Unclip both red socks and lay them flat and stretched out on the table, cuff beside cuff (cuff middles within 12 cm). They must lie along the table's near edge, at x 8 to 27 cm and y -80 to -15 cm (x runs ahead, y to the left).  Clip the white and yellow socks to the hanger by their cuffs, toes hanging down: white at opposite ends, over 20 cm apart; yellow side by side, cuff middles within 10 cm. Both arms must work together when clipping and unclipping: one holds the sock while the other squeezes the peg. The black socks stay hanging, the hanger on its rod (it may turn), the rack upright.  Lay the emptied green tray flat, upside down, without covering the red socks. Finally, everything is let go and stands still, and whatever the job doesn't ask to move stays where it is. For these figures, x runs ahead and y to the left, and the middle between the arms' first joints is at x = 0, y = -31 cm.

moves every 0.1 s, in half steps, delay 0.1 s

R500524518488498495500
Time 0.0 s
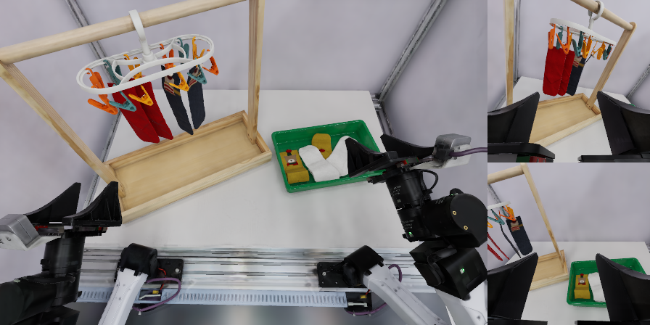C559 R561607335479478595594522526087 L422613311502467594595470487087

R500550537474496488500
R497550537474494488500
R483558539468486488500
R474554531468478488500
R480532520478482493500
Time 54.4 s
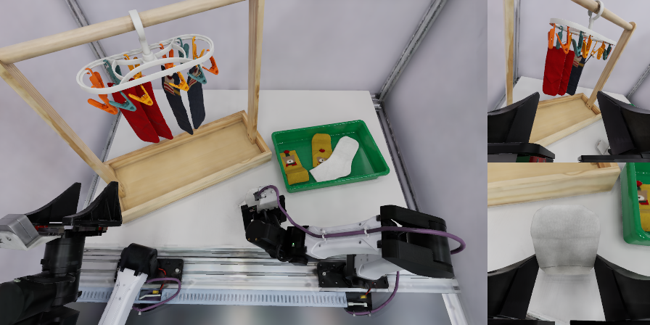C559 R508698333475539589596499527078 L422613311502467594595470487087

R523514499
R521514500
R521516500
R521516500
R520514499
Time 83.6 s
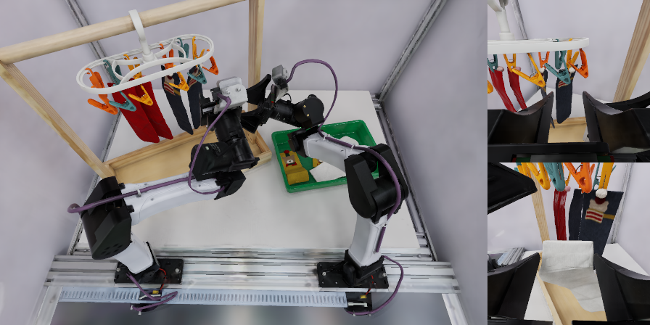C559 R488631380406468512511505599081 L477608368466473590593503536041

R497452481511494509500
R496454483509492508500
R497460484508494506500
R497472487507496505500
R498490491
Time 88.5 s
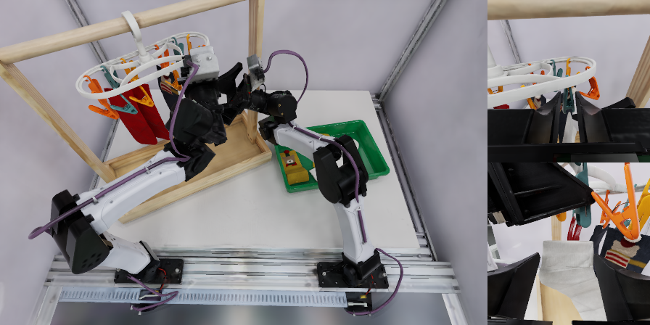C559 R470620377412453489490496599081 L468600381479472594597501523018

R488510516490502504500 L504518499496526501494
R488508516490502504500 L511524501496516501504
R488508516491502505500 L511528504494510502500
R488510516493502504500 L508526503495506504500
R491512514493500501500 L506526500495504504500
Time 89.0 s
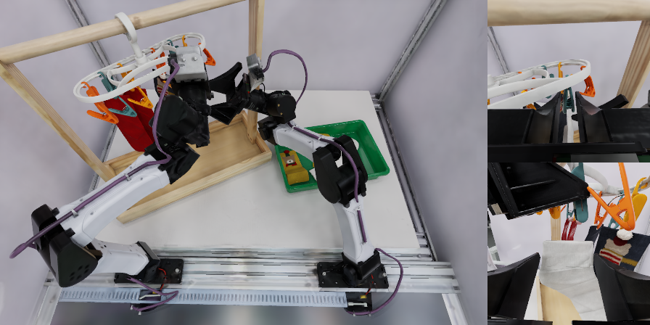C559 R469620378413451491491498600081 L467599381490472595599500510018

R495510510 L503522500495502504500
R500502503 L502516499
R502496499 L500506500
R502496499
R502496499
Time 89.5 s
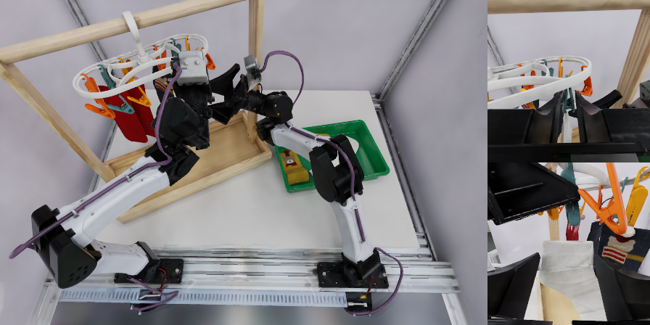C559 R468622379413451492491501600081 L468602381492473596600502509018

R502496499
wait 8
R503496503
R505492506
R506488510
R505488512
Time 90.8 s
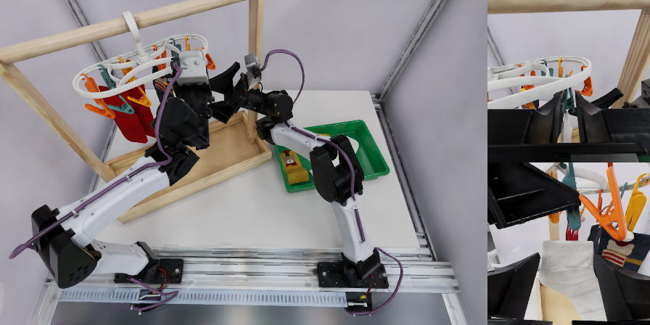C559 R468619379414451492491499600081 L468602381492473596600502509018

R505492515
R507500520
R504510520496500495500
R504512517
R504512510
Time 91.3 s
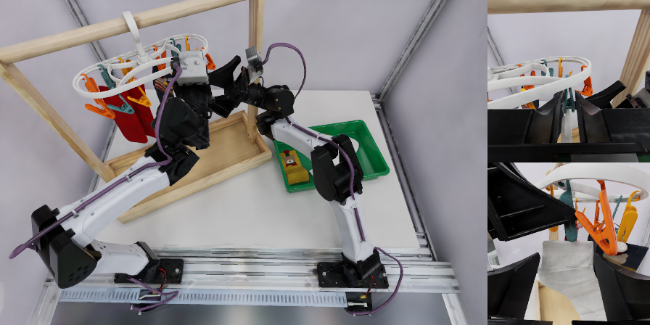C559 R469616380414450491490499600081 L468602381492473596600502509018

R501512507
R501512507
R501512507
R501512507
R502510506
R500506503
hold
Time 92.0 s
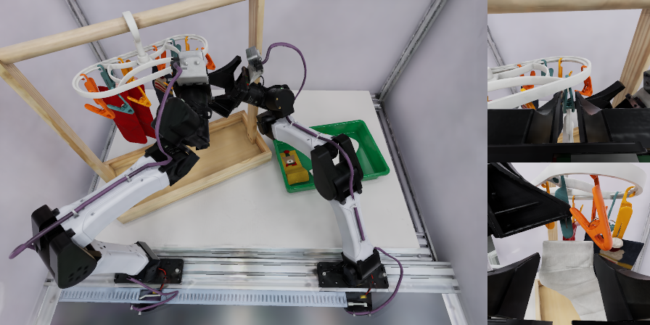C559 R469618382413451492491500600081 L468602381492473596600502509018

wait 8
R500502497
R500504497
R502498499
R502494499
R502490499
R500486497
R500482497
R503478497
R503476497
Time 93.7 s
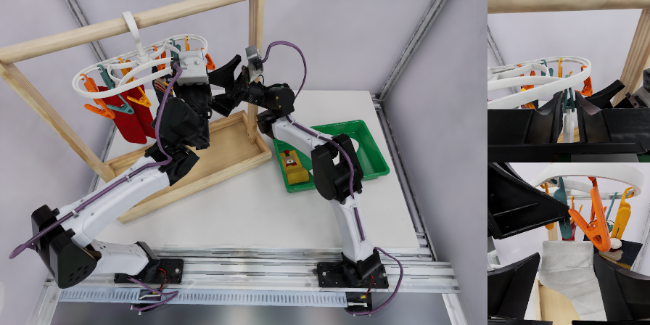C559 R469617382413451492490500600081 L468602381492473596600502509018

R503476497
R502478496
R503482495
R503486495
R503486495
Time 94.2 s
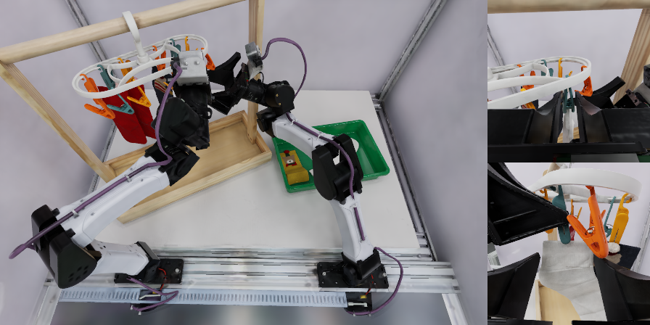C559 R469616382413452492490501600081 L468602381492473596600502509018

R503486495
R502486493
R505486493
R505484493
R505486493
R503486492
R503486492
R505486493
R505488496
R503490495
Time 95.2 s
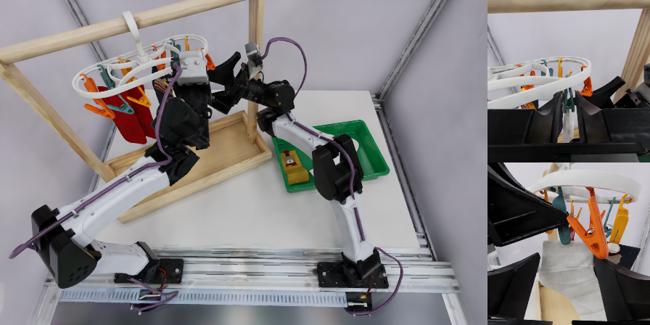C559 R469615382413452492490501600081 L468602381492473596600502509018

R502496499
hold
hold
hold
hold
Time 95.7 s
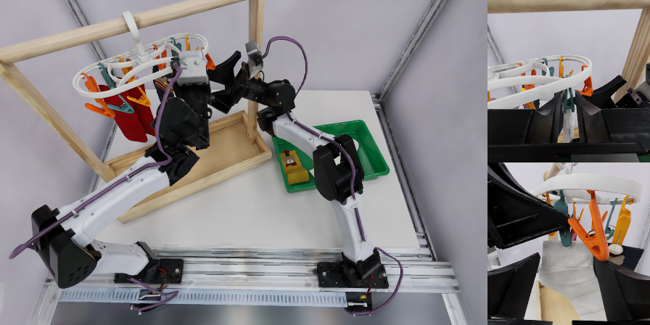C559 R469614382413452492490501600081 L468602381492473596600502509018

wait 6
L497500500
L497500500500500500514
hold
L494500500500500500512
hold
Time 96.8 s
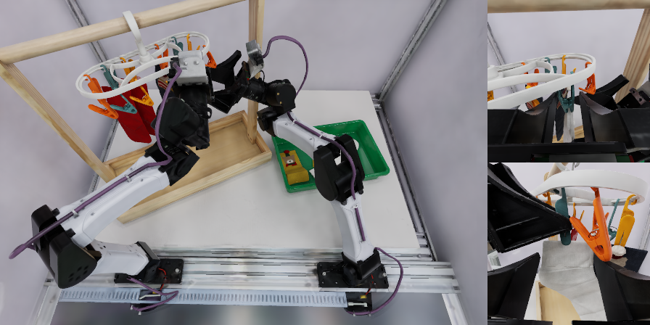C559 R470613381413451492490500600081 L467602381491474596599501510031

R497508503 L497500500500502500511
R497508503 L496496498500502500511
R498508504 L496494498502502499508
R498508504 L496492498
R498508504497500500514 L496492498
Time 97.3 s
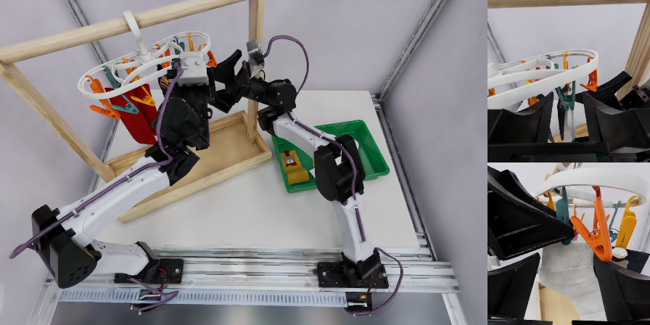C559 R470613381413451491490500600081 L468603382491475596599503510042

R497508503497500500506 L495492497
R498508504497500500505 L496492495
R498508504 L496492495
R498508504 L499494496
R498508504 L499496498
